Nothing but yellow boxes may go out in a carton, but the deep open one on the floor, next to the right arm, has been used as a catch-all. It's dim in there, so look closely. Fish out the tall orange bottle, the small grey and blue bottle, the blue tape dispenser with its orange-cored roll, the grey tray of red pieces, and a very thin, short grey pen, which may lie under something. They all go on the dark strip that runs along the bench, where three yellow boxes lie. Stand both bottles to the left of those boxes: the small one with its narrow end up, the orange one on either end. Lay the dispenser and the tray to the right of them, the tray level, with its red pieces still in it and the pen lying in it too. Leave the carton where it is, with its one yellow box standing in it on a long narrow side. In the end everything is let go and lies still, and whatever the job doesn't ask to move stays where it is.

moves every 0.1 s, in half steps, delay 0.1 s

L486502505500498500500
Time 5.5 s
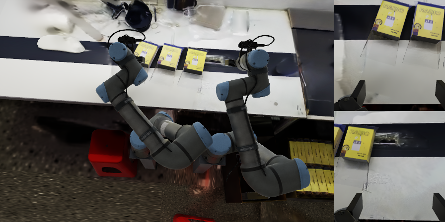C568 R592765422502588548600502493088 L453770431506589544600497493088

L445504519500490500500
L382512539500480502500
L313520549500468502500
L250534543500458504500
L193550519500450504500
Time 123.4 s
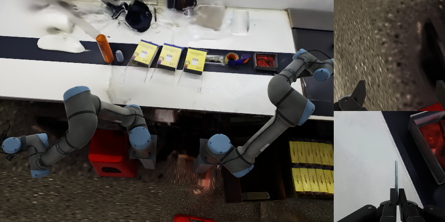C568 R697849460442579521538503592005 L278843326455588513539507592088

R429518677504490498495
R450512609502494500495
R475508548
R493506510
hold
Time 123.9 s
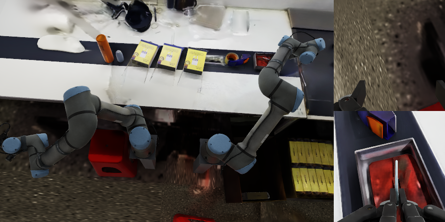C568 R685852490442579520534500594005 L278843326455588513539507592088

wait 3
R500508500
R500510500
R500512500
R500512500
R500512500
R500510500
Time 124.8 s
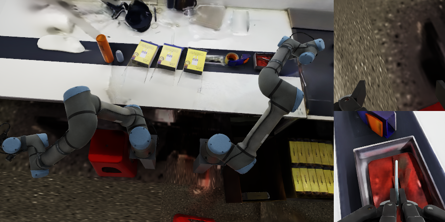C568 R685854490442579520534500594005 L278843326455588513539507592088

R500510498
R500510498
R500510498
R500508500
R500508500
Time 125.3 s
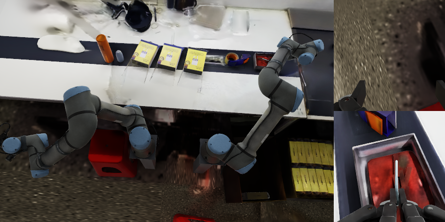C568 R685855490442579520534500594005 L278843326455588513539507592088

R500508500
R500508500
R500508498
R500508498
R500508498
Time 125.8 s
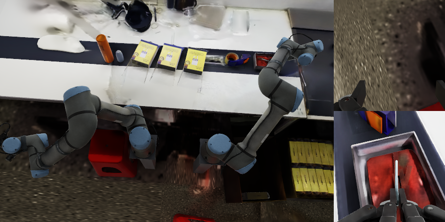C568 R685856490442579520534500594005 L278843326455588513539507592088

R500506500
R500506500
R500504500
hold
hold
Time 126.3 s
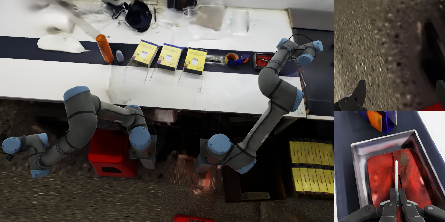C568 R685857490442579520534500594005 L278843326455588513539507592088

hold
R500500500500500500515
R500500500500500500515
R500498500500500500515
hold
R510476493
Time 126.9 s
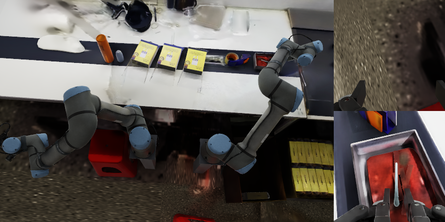C568 R685858490442579520534501594020 L278843326455588513539507592088

R521454489
R529420480
R529402478
R525392474
R522392473
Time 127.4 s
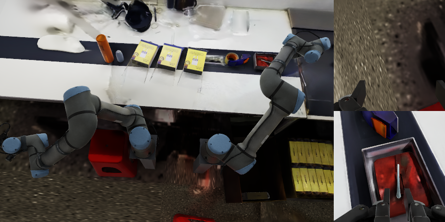C568 R689845486442579520534501594020 L278843326455588513539507592088

R519404475
R515414479
R509450489
R504474496
R500494500
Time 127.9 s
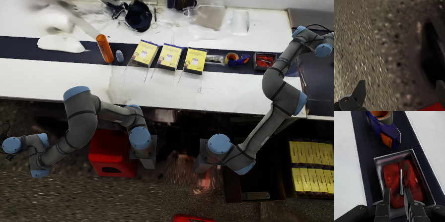C568 R693828482442579520534501594020 L278843326455588513539507592088

R500496500
hold
hold
hold
hold
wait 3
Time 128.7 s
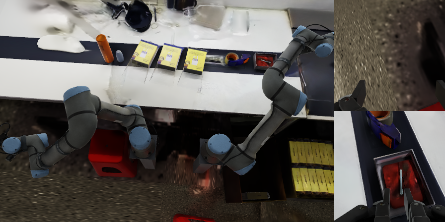C568 R693827482442579520534501594020 L278843326455588513539507592088

hold
hold
hold
hold
hold
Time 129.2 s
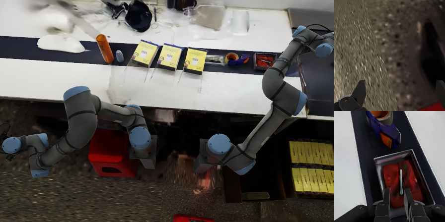C568 R693827482442579520534501594020 L278843326455588513539507592088

hold
hold
hold
hold
hold
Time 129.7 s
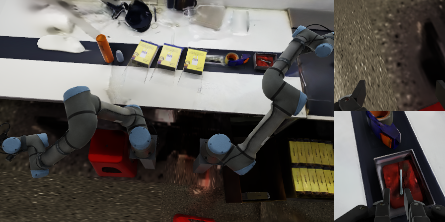C568 R693827482442579520534501594020 L278843326455588513539507592088

done
